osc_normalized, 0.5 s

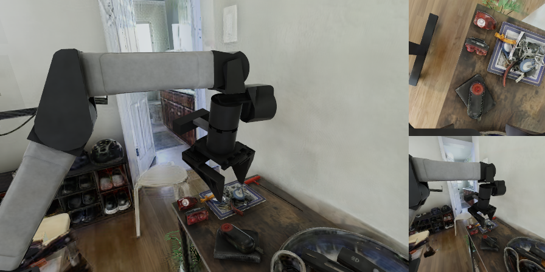R 434 -22 173, 0 29 -96, 94 33 10, 74. Camera 218 -370 438, 40 86 -33, 90 -44 -6

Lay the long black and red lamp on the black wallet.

done
